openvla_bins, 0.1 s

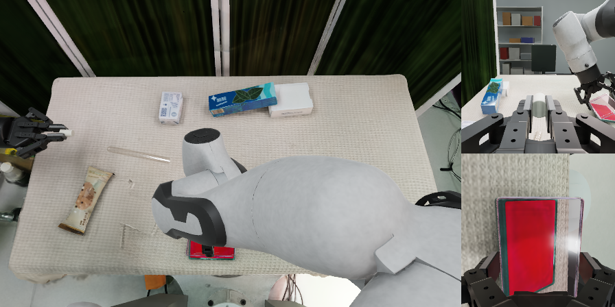R -51 221 783, 1 78 62, -3 62 -78, 77. L -413 -50 728, 100 0 0, 0 93 -38, 13. Camera 859, 1 -37 -93

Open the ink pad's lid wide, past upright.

128 126 127 114 128 128 201 128 128 128 128 128 128 8
